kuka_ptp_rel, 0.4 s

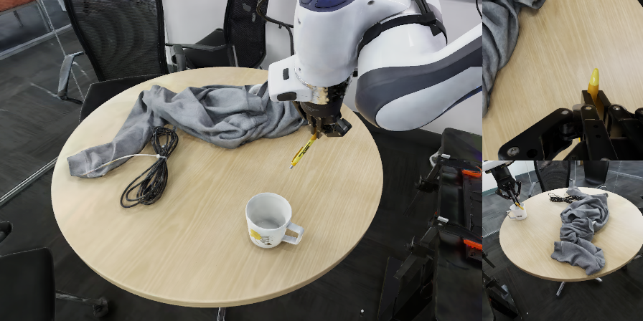R joints 82 28 -65 -134 2 139 -53, 487 59 186, 0 -42 -91, -93 34 -16, 10. Camera 410 588 604, 31 -63 -71, -90 -44 0

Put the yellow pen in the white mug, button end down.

PTP_REL {A1 -0.25, A2 -0.21, A3 0.25, A4 0.00, A5 -0.36, A6 0.02, A7 0.32}
GRIP(0.1)
